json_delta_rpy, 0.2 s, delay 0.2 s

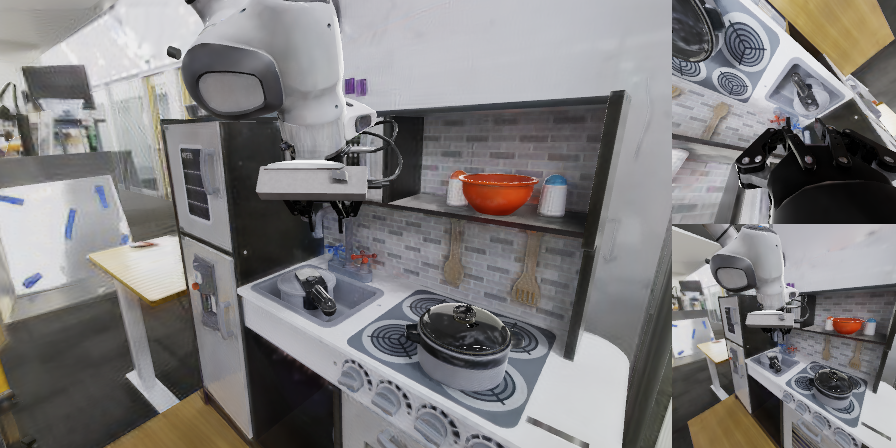R 618 -110 248, 44 27 -86, -51 86 1, 47. Camera 196 -467 405, 75 60 -27, 62 -78 -2

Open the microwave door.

{"arm": {"position": {"x": 17.2, "y": -6.0, "z": 40.2}, "rotation": {"roll": 0.1, "pitch": -0.7, "yaw": -9.9}}}
